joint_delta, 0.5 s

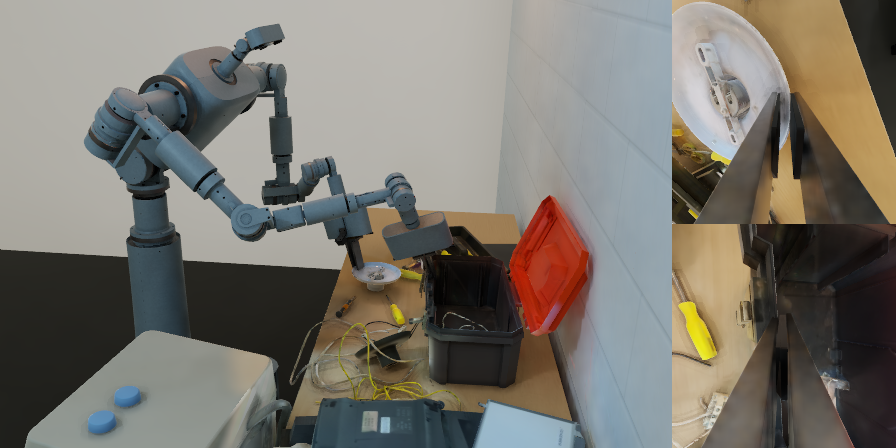R joints 7 87 56 -58 43 78 -77, 672 -40 139, 24 41 -88, 93 17 33, 0. L joints -139 -93 146 -114 12 103 57, 414 127 57, 32 -10 -94, -89 31 -33, 7. Camera 996 -1680 878, -32 88 -34, 94 34 0

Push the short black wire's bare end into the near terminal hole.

R497497499493501501502500 L500500500500500500500493
